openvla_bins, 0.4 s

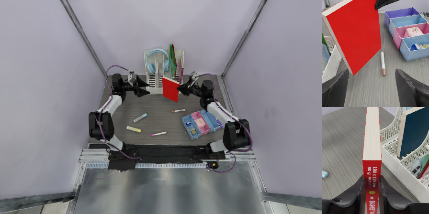R 125 -135 874, -83 -44 35, 56 -68 47, 15. L -86 -124 858, 100 -9 2, 9 85 -52, 58. Camera 966, -3 -50 -86

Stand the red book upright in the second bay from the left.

118 127 128 125 98 81 0 128 128 128 128 128 128 167
